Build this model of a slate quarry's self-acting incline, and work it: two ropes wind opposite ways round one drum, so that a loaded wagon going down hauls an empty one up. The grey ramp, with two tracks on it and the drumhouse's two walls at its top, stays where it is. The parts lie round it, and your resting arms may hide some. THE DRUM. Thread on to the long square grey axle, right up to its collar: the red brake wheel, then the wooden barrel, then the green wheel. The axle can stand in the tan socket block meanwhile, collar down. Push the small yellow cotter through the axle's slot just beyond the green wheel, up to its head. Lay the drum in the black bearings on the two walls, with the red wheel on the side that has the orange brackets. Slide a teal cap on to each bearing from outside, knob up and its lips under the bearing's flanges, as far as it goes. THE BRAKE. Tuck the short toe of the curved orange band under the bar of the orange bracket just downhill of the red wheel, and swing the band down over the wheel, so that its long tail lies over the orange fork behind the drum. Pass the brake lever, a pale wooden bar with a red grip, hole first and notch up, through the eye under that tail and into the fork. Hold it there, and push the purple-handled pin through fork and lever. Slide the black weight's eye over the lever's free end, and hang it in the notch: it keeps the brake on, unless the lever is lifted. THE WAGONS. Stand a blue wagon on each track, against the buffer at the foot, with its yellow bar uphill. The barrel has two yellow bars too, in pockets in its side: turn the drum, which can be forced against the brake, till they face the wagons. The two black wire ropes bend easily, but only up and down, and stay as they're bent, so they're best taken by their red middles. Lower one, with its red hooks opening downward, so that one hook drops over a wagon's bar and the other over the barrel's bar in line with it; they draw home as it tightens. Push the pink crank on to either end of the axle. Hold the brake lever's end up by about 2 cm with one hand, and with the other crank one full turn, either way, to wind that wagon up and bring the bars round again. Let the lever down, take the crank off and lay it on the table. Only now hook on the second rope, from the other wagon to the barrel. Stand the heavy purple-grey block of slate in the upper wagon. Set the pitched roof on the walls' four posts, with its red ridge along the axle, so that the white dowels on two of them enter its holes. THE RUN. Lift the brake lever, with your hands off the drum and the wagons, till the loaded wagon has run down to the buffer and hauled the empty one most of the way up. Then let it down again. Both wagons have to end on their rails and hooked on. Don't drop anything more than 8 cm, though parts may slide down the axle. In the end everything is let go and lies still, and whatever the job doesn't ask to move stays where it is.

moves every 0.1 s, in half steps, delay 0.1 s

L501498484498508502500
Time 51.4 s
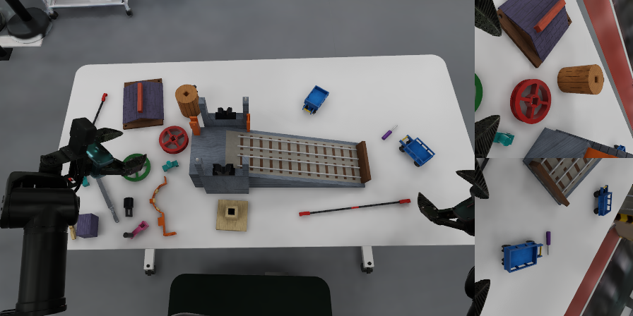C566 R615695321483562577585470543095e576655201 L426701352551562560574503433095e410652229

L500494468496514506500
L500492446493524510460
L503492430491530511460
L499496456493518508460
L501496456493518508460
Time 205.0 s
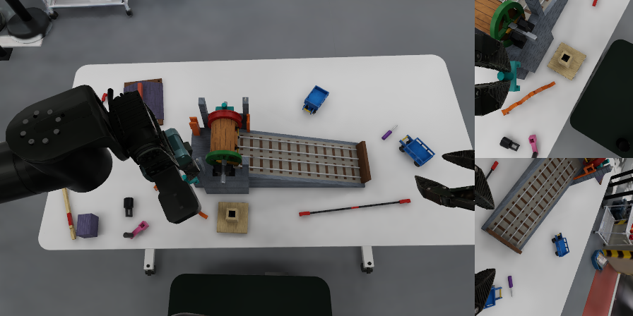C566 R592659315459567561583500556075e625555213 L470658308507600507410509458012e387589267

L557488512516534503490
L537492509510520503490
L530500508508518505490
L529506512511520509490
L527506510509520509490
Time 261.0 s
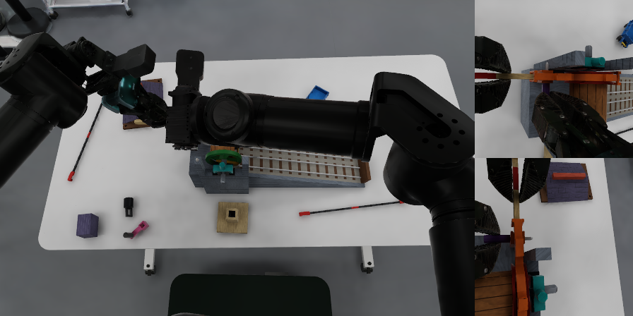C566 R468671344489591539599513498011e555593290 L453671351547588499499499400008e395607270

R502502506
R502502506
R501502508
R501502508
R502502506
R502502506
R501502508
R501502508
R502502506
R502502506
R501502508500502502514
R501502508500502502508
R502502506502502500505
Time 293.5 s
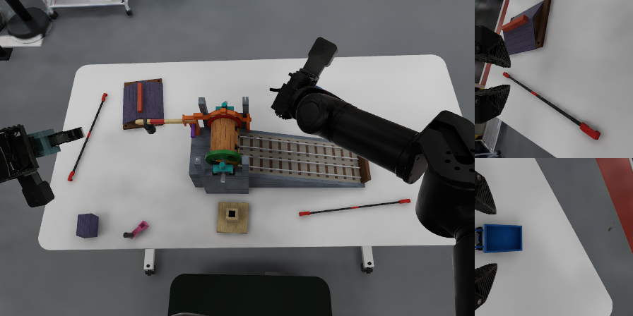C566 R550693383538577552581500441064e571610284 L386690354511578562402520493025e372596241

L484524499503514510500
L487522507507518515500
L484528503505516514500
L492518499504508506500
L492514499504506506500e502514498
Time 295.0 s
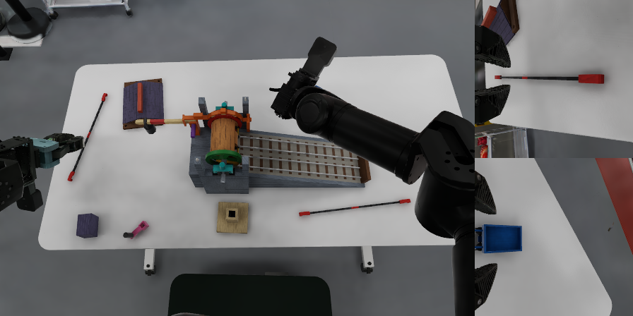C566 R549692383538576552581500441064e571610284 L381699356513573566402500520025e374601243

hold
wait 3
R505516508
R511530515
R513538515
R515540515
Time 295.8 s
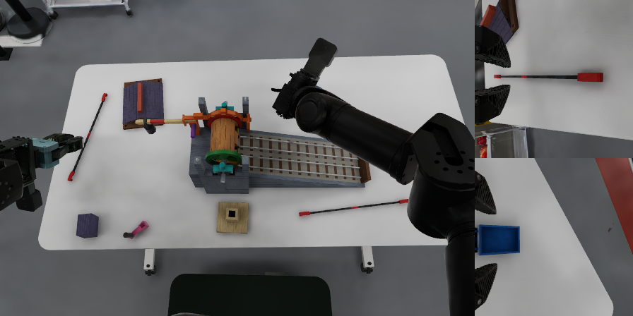C566 R550695385538576552581500441064e569611284 L381699356513574566402500519025e374601243

R511534513
R511526509
R508520507
R508520507
R504512504498500500460
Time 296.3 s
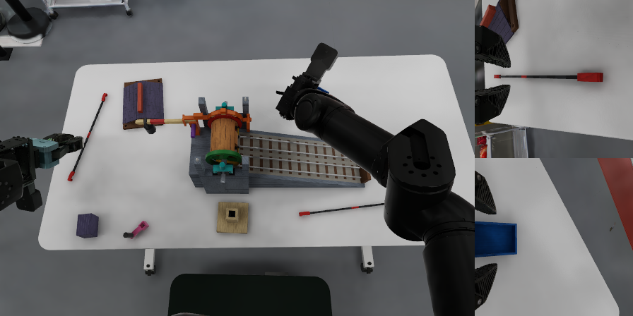C566 R553703389538576552581500441064e561615284 L381699356513574566402500519025e374601243

R502506500498500500460
R502500502500500500460
R500500500502500500460
R500500500502500500460
R502500500500500500460
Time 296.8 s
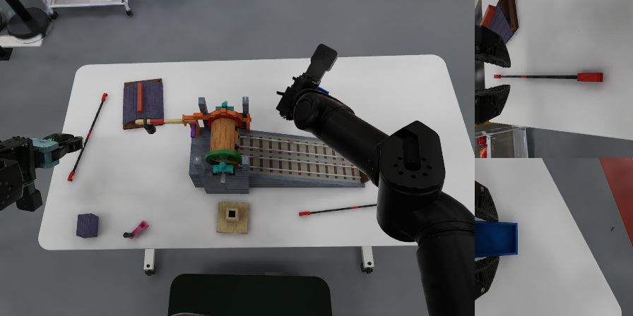C566 R553704389538577552581500441046e559615284 L381699356513574566402500519025e374601243

R502486500
R500472500
R500454504
R498444506
R497452508
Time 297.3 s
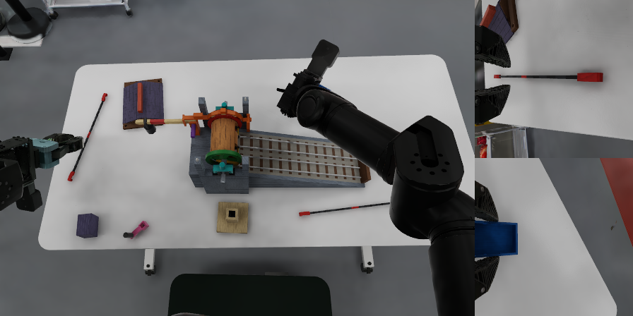C566 R554699388539577551581499441046e563613284 L381699356513574566402500519025e374601243

R497462508e520494499
R498478504e512502497
R496494502
hold
R498496502
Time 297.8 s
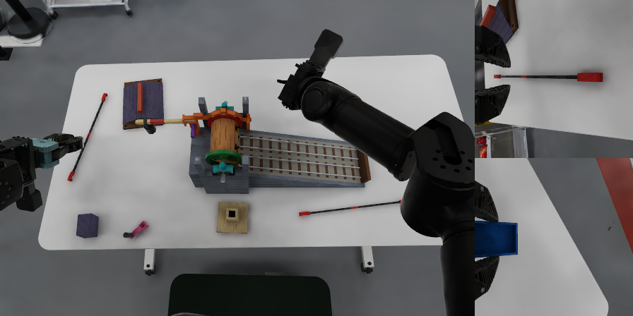C566 R554693389538577551581500441046e567611285 L381699356513574566402500519025e374601243

R498496502
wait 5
R507498488498506504490
R514498477498514506490
R521498461495524510490
R522500447493528514490
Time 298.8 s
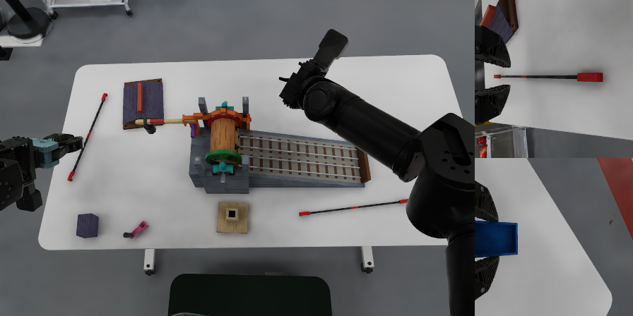C566 R555692387539578549577501437046e569611284 L381699356513574566402500519025e374601243

R526498444495530516490
R528498440495532516490
R524498438493532516490
R524498440493532516490
R524496438495532514490
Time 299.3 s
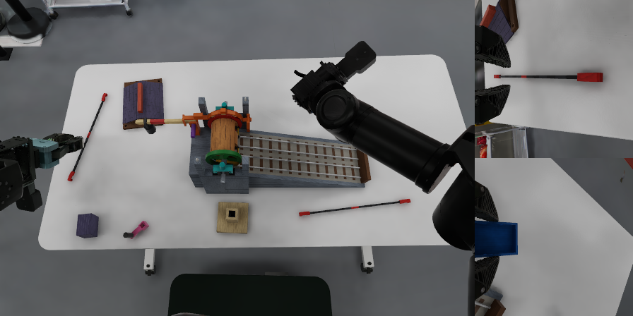C566 R563691370541586531552506415046e581613280 L381699356513574566402500519025e374601243

R527496436495534512490
R523498435493534510490
R520498441493532508490
R511500465496518506490
R510498471496514502490
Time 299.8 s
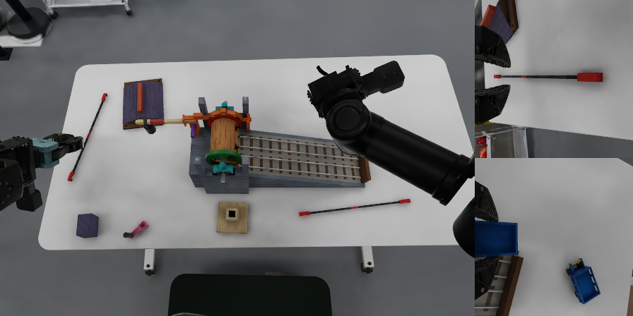C566 R570690355540591514524504403046e588614276 L381699356513574566402500519025e374601243

R510498469496520502490e507466513
R512496473498518500490
R509496483500510500490
R505502482498510500490
R505504482498512500490e495480510
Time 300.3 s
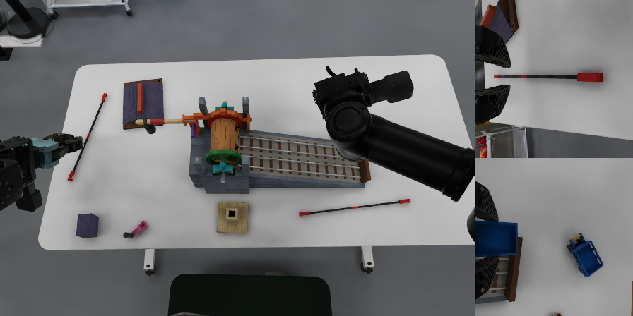C566 R572690348540592506510502401046e589609278 L381699356513574566402500519025e374601243

R503504488498508500490
R503500492498506500490
R501502492500506500490
R501504492500508500490e493480510
R501510488498508500490e491478513
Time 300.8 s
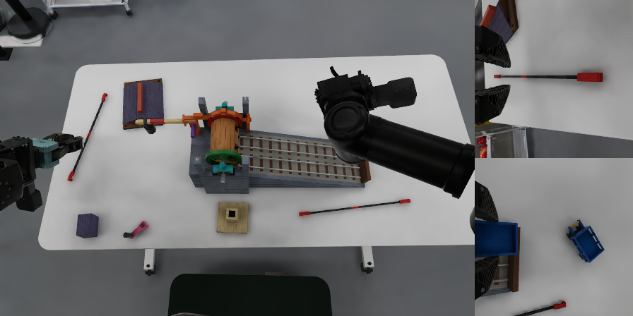C566 R573691344539592501501501400046e589607279 L381699356513574566402500519025e374601243

R502502496
hold
hold
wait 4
R498512500
R496520500
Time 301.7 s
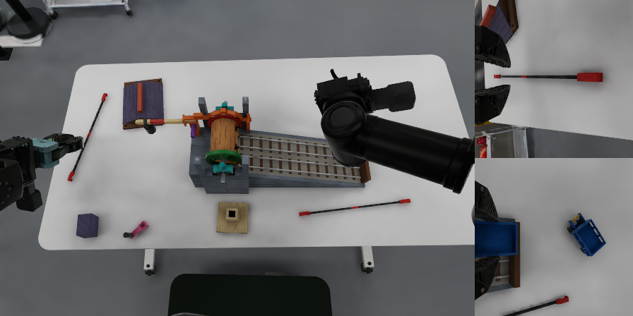C566 R573692344540592500499501400046e588605280 L381699356513574566402500519025e374601243

R494524496
R494518498
R496514500e492496505
R496514500e492494505
R500510500
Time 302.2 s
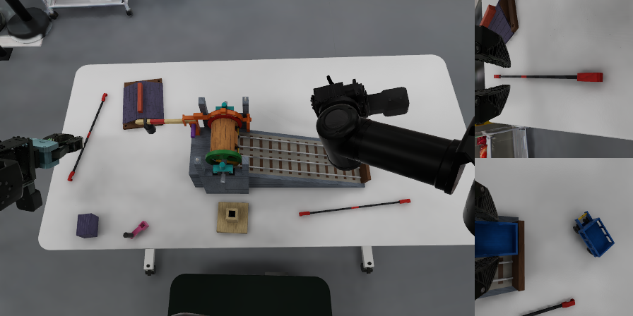C566 R572697343539592500499500400046e586606281 L381699356513574566402500519025e374601243

R500512500
R498514498
R498512496
R498506498
hold
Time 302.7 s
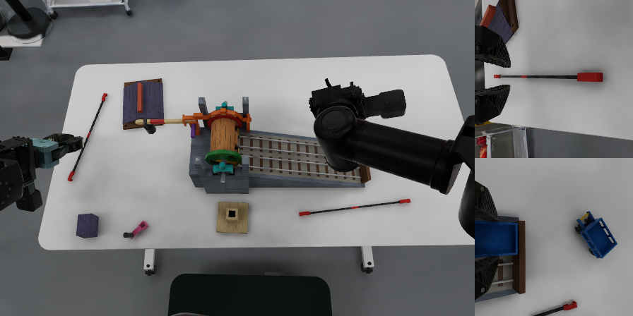C566 R572699344540592500499501400046e584607281 L381699356513574566402500519025e374601243

R498504498
R498504498
R498502498
R498502498
R498502498
R498502498
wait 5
R498502498500500502514
hold
hold
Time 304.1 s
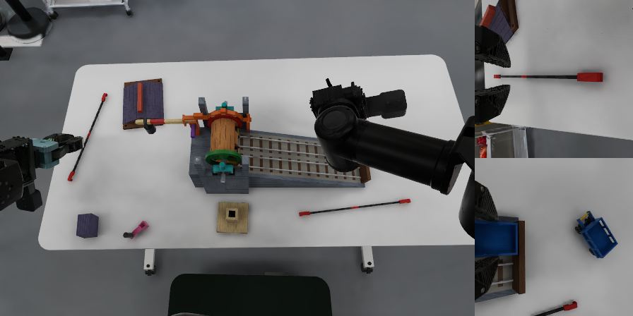C566 R572699343539592500499501400050e585607281 L381699356513574566402500519025e374601243

R502498502500502500496
R502498502500502500492
R500498502500500500493
hold
hold
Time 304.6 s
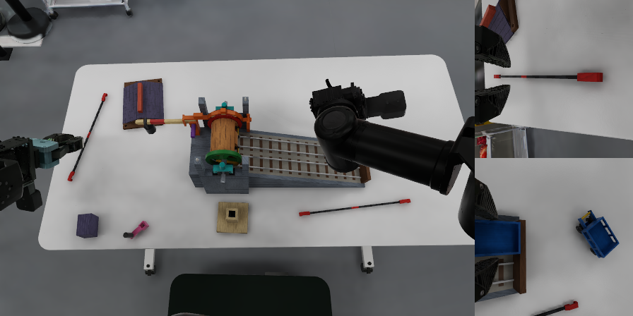C566 R571700343539592500499501400050e585607281 L381699356513574566402500519025e374601243

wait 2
R492480499
R482458499
R484448505502496502500
R492448505504490504500
R524462506505480510530
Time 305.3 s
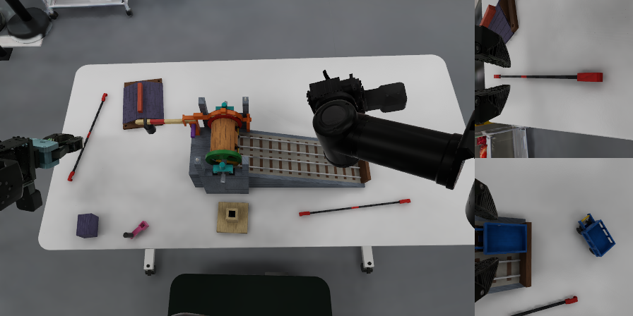C566 R568692343538593501501501400050e587603281 L381699356513574566402500519025e374601243

R550476506505470516530
R574490499503474512523
R574496497503478508509
R570498497504480506500
R574498497504482502500
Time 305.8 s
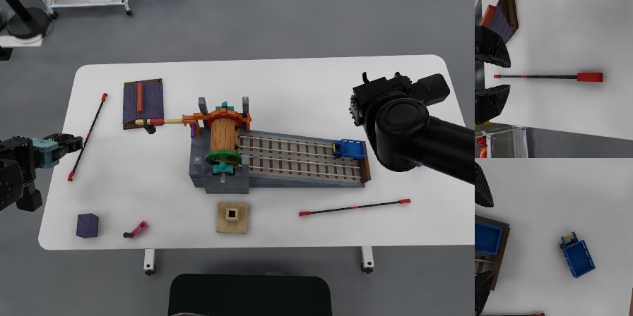C566 R582688344527596512524505403080e606597269 L381699356513574566402500519025e374601243

R575500495502482500500
R577502491500482498500e540500451
R553502494500490498500e524506468
R551506492498492498500
R555506494498484496500
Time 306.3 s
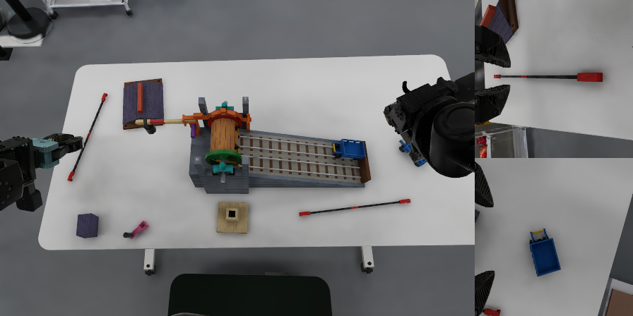C566 R597688343524596516539506408080e616596259 L381699356513574566402500519025e374601243

R569504493499486492500
R549504493498490494500
R536508497498492496500
R534510496498490496500
R530510496498492496500
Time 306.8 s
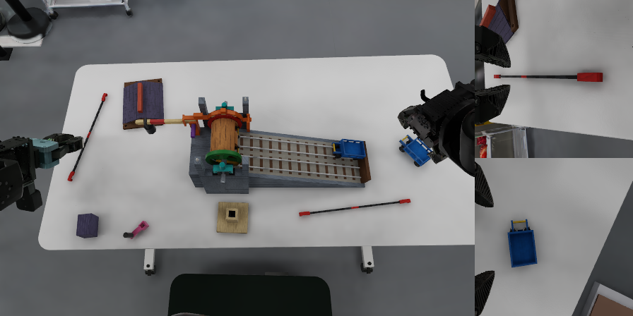C566 R609689342526595518549503413080e619594255 L381699356513574566402500519025e374601243

R526508496500494496500
R520506497500494496500
R516506497
R512506499500496498500
R514508499500494498500
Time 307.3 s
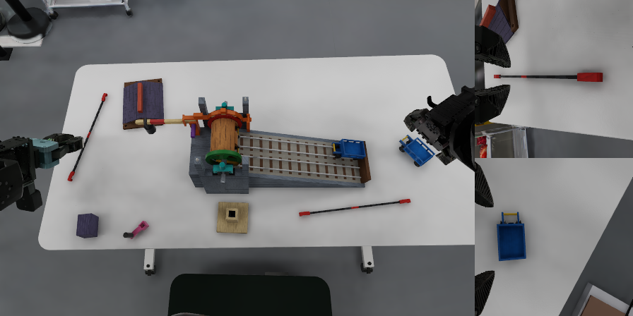C566 R613690341528594519554501416080e619594254 L381699356513574566402500519025e374601243

R516510499498494498500
R514510499
R506506500
hold
hold
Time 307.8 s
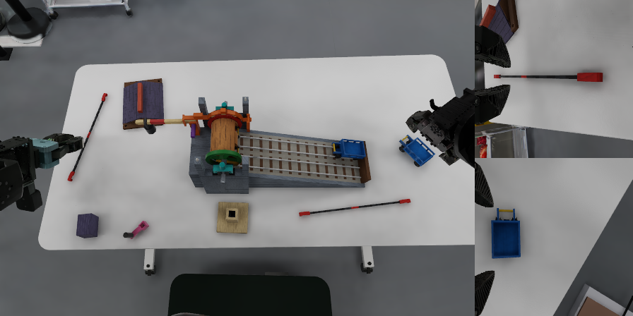C566 R616692342528594519557500418080e619594254 L381699356513574566402500519025e374601243

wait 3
R504518502
R510536505
R512546503
R512546503
R508538503
R508530503
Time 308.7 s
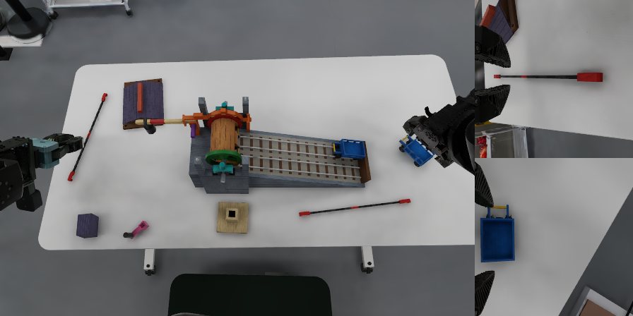C566 R618701343528594520557500418080e617598257 L381699356513574566402500519025e374601243

R506524502
R506522500
R504512500500498500460
R502504498500498500460
R500500500500500500460
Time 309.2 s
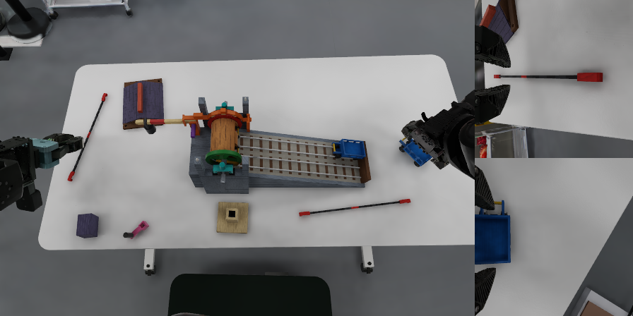C566 R619706344528594520558500418068e615600258 L381699356513574566402500519025e374601243

R502500498500500500460
R500500500500500500460
R502500500500500500460
R500486500
R500472500
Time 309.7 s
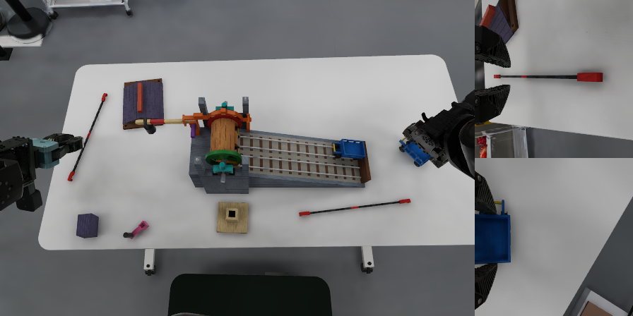C566 R619705343528594519558500418063e615599258 L381699356513574566402500519025e374601243

R500456504
R500446506
R497452508
R497462508e509498489
R496480506e505504492
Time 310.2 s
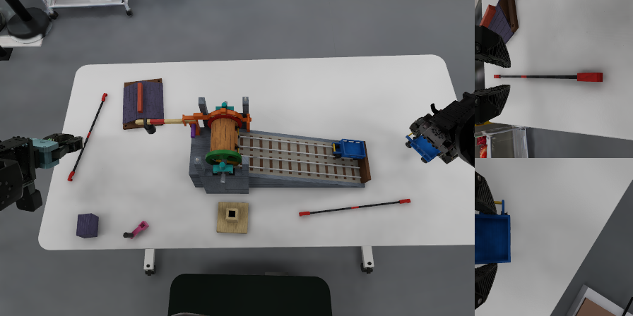C566 R619696343528594519558499418063e618596256 L381699356513574566402500519025e374601243

R498492502
hold
hold
R500496504
R500496504
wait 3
R486498497500494502490
R474496494502486506490
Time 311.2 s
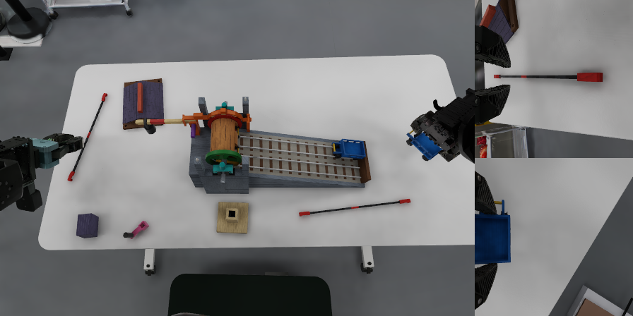C566 R618695343528594520558500419063e619596254 L381699356513574566402500519025e374601243

R456492493503476510490
R449490488505472512490
R441488488507468515490
R439488484507468515490
R439486484507468513490
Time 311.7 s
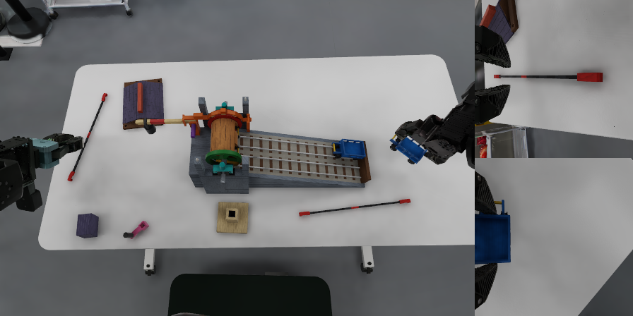C566 R607693341514595527574508433063e622595250 L381699356513574566402500519025e374601243

R435486481507466513490
R435488481507466515490
R437488482507468515490
R437490482509468513490
R437492484509468513490e505508486
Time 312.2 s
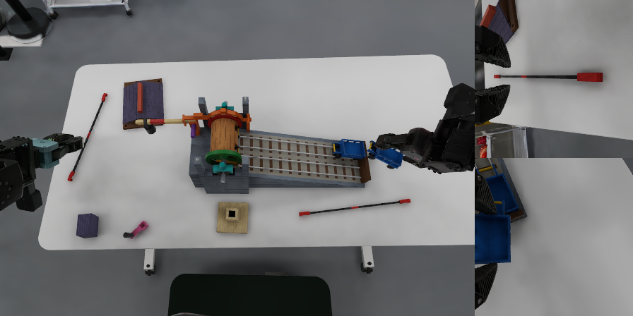C566 R589690336491593535590523462063e624593244 L381699356513574566402500519025e374601243

R461496487504480506490
R469502490504484504490
R463504489504480504490
R463504485504480504490
R474502492502488502490
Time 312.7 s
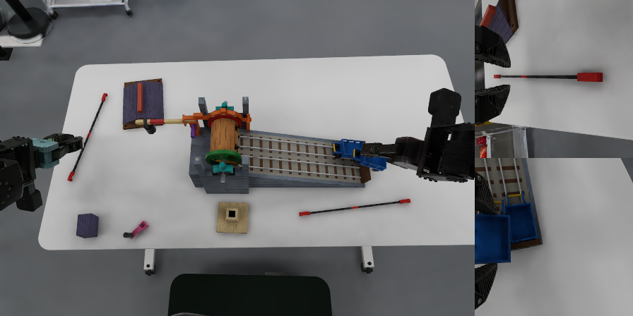C566 R579690333478591536594529482063e625594243 L381699356513574566402500519025e374601243

R481508491502490500490
R480510493502490498490
R479510490500490500490
R480508495502490500490
R486508495502492500490
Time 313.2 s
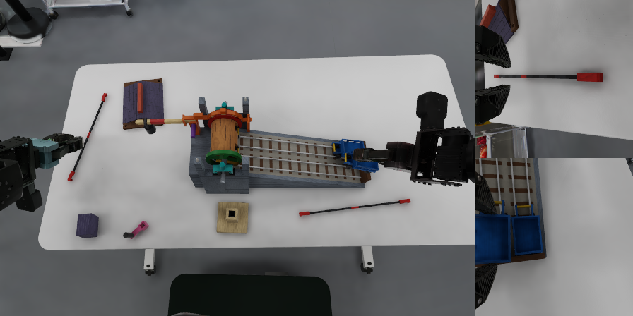C566 R574691332476590536595529492063e625594244 L381699356513574566402500519025e374601243

R486508493500494500490
R486510493500492498490
R484510493502492498490
R488508493
R494504496
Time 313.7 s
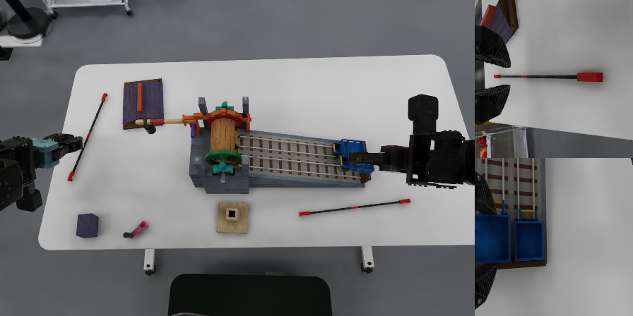C566 R572693331475590536596527498063e624595244 L381699356513574566402500519025e374601243

hold
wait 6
R496512500
R494522500498500500490
R496524498
R498516500
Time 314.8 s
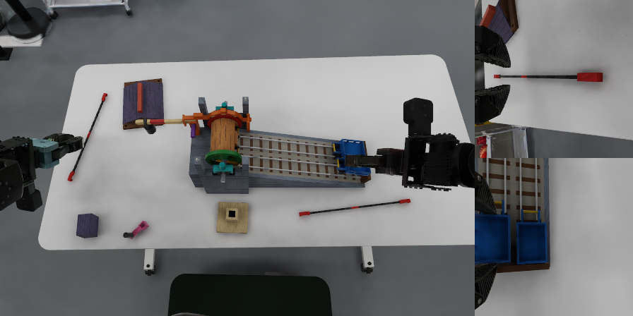C566 R571695331474590536596528498063e624596245 L381699356513574566402500519025e374601243

R500514500
R498514500
R500514500
R500514500
R500514500
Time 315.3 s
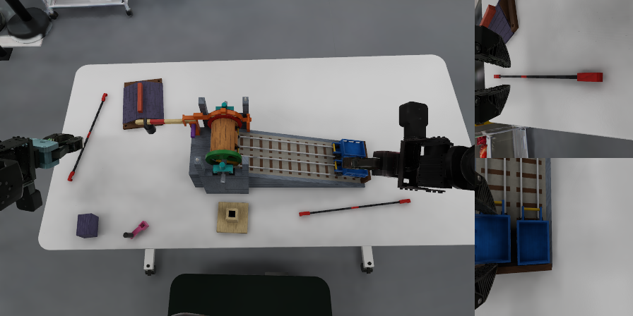C566 R570699331474590535596528498063e623597246 L381699356513574566402500519025e374601243

R500510500
hold
hold
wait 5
R498502498498500500514
R498502498498500500509 L500500498
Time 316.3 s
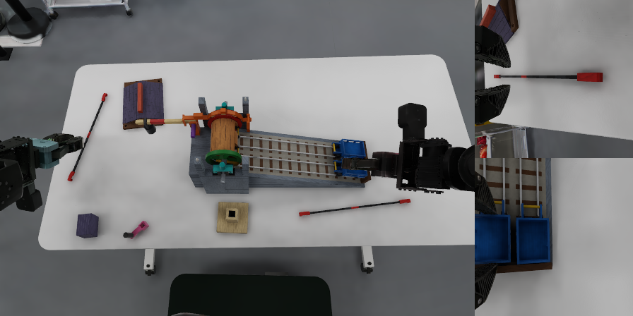C566 R570700331475590536596528498063e623597247 L381699356513574566402500519025e374601243

R503488492498500500507
R509476489
R506476496
R504478498
R506478496
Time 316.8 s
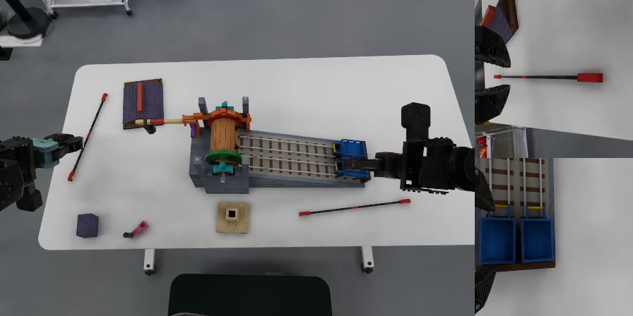C566 R571698329475590534596528498071e624596245 L381699356513574566402500519025e374601243

R506476496
R504478498
R504484498
R504484500
R504484498
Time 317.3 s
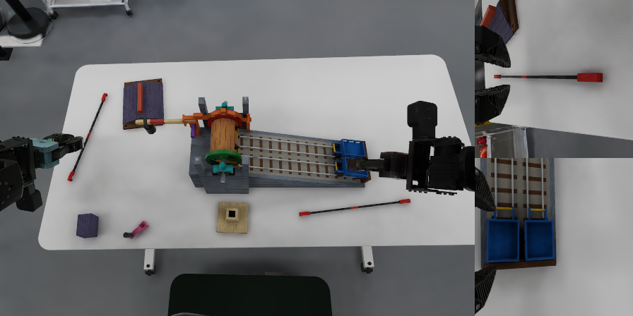C566 R572694328475590534596528498071e625595243 L381699356513574566402500519025e374601243

R504482498
R504488498
R502492502
R500494502
R500494502
